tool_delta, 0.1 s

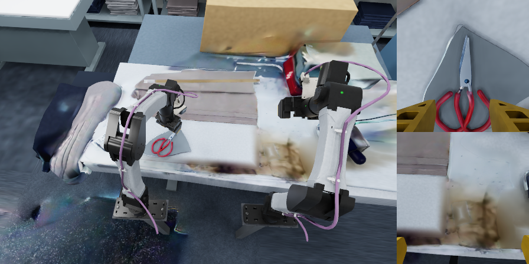R 331 610 430, 4 88 47, 100 -2 -4, 93. L -128 848 511, 1 100 2, 84 0 -54, 42. Camera 926, 0 87 50, 100 0 0

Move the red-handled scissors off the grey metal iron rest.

L493504512499496503501
